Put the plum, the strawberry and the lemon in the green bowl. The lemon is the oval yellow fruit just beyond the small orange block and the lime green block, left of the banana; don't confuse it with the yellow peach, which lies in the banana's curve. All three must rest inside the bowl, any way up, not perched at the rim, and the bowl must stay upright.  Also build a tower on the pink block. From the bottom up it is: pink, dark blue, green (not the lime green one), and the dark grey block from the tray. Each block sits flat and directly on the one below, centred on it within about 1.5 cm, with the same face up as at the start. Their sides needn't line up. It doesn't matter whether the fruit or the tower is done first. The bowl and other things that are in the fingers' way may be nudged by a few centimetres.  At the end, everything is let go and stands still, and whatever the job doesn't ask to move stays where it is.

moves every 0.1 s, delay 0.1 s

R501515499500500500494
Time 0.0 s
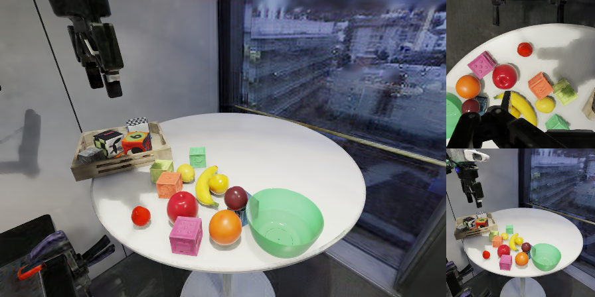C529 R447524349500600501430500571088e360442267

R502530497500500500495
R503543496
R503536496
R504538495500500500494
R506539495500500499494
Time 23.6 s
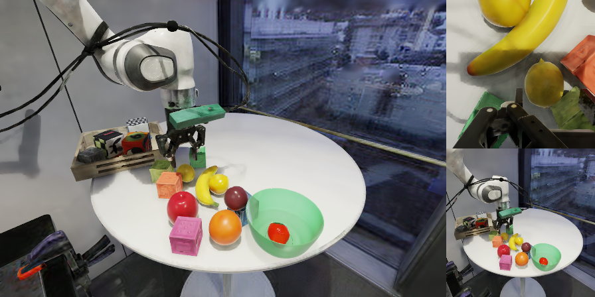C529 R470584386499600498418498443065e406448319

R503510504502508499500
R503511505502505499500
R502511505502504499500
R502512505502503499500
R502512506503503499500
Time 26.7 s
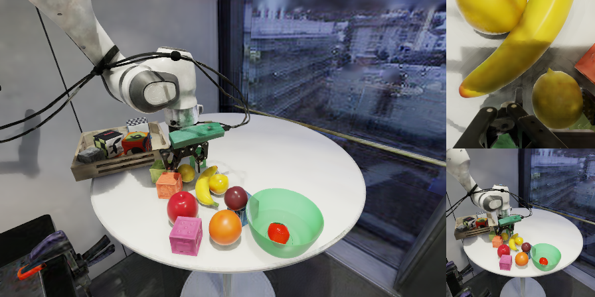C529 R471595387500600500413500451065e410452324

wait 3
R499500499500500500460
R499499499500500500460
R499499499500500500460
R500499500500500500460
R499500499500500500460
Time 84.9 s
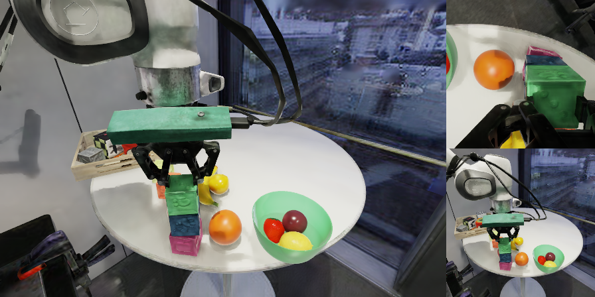C529 R480564331499600500400499490045e388437289

hold
hold
hold
R500499500500501499536
R500499500500501499536
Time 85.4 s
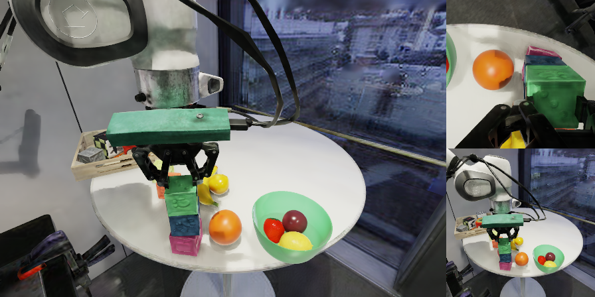C529 R480564331499600500400499490045e388437289

R499499499499501500536
R499499499499501500527
R497485500499501500517
R496472501499501500507
R493467503
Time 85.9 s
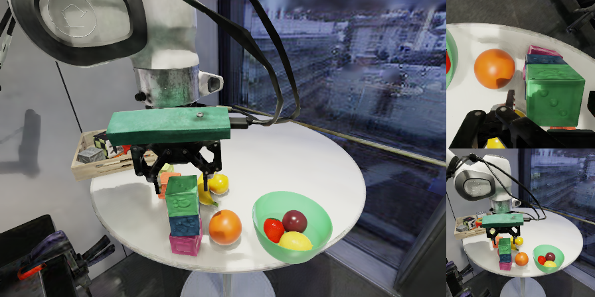C529 R480563332500600501400500490081e386437288

R491467505
R487473509
R484478512498502501500
R476485518498503501500
R469489523497504501500
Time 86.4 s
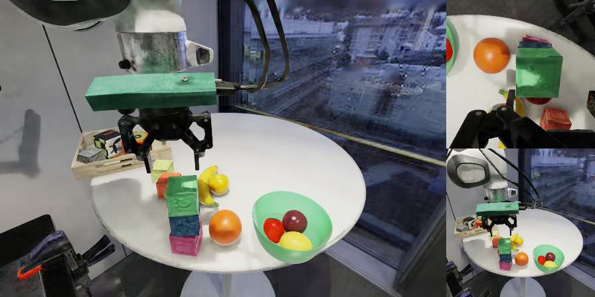C529 R476553336500600502400501491080e379437284

R463496527498504501500
R459501528498505501500
R458504527498505501500
R459506527499505501500
R460506527499505501500
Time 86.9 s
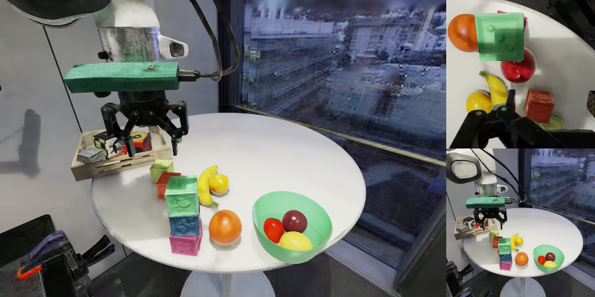C529 R462554347500600500400500494080e375437283

R461507528499505500500
R471505522499504500500
R471506523500504499500
R471506524500504499500
R467508528500505499500
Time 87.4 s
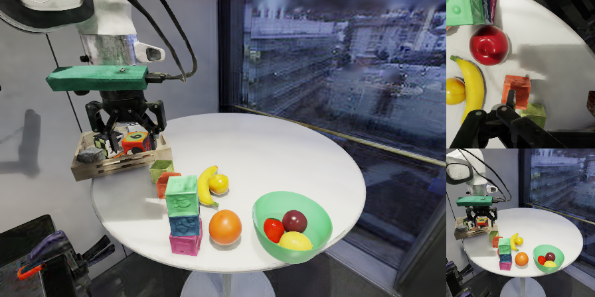C529 R449556357499600500400499497080e372438282

R472506523500504500500
R471507524500504500500
R470507525500504500500
R467509529500505500500
R472508525500504500500
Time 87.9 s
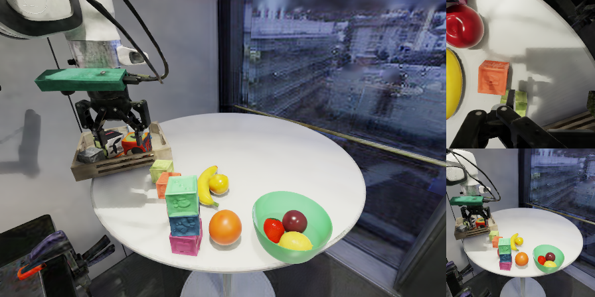C529 R437558366500600500400500500080e371438283

R472509526499504500500
R471511528499504500500
R467512532499505500500
R473511528499504500500
R472510530499504501500
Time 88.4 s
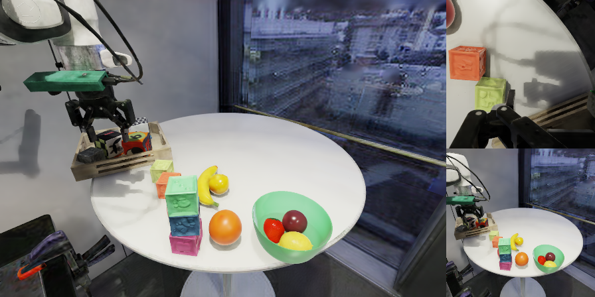C529 R425560375501600500400501504080e371438285

R471509532500504501500
R468509537500504501500
R473508532499504502500
R471509534499504502500
R470510535499504502500
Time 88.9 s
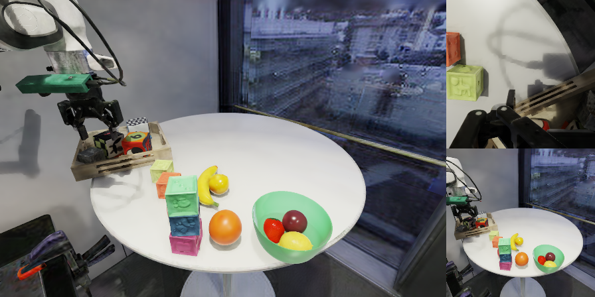C529 R415563384501600500400501506080e373438289

R466511539499504502500
R471510533499503502500
R470510534499504501500
R470510535499504501500
R467511538499504501500
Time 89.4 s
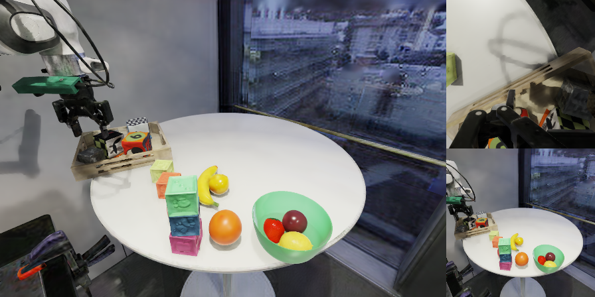C529 R403565393500600501401500510080e375438295

R473510533499503501500
R474513532499503501500
R477514530498503500500
R479514529498503500500
R480513527
